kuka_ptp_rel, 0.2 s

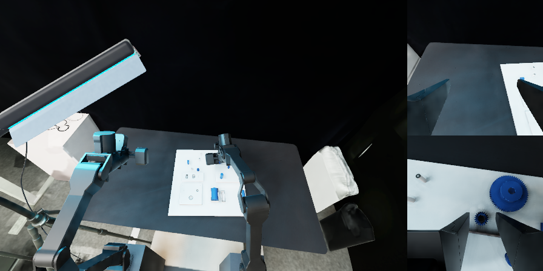R joints 13 121 90 -30 0 0, 503 -133 51, 48 11 -87, 23 -97 0, 32. L joints 1 69 75 -45 0 0, 352 253 287, 78 1 -63, 2 -100 0, 86. Camera -44 -67 861, 66 4 -75, 7 -100 1

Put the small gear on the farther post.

R: PTP_REL {A1 0.00, A2 0.23, A3 -0.56, A4 0.83, A5 0.02, A6 0.01}
R: GRIP(34.6)
